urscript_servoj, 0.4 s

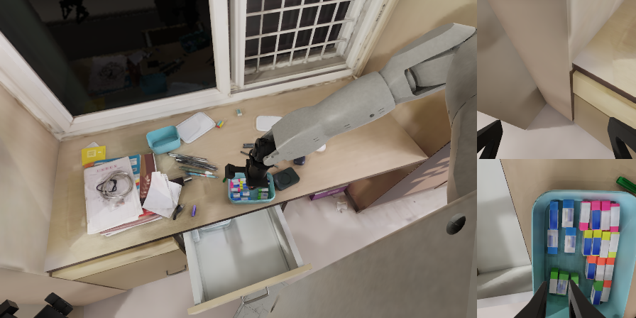R joints -24 -77 71 111 -66 -44 -5, 349 -357 109, 12 14 -98, 59 -81 -4, 19. L joints -5 8 -1 -97 1 40 0, 607 271 153, 80 5 -60, -3 -99 -12, 89. Torso joints -203. Base. Head -57 57. Camera 183 -18 866, 29 -45 -84, -84 -55 0
servoj([-0.4201, -1.3512, 1.2325, 1.9399, -1.1432, -0.7641, -0.0818]) # right
rq_move(202) # right
servoj([-0.0809, 0.1363, -0.0150, -1.6952, 0.0090, 0.6931, 0.0012]) # left
rq_move(3) # left
set_torso([-0.203])
set_base([0.000, 0.000, 0.0000])
set_head([-0.9903, 1.0030])

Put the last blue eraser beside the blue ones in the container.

servoj([-0.4248, -1.3826, 1.2203, 2.0103, -1.1886, -0.8360, -0.1666]) # right
rq_move(204) # right
set_head([-0.9893, 1.0043])
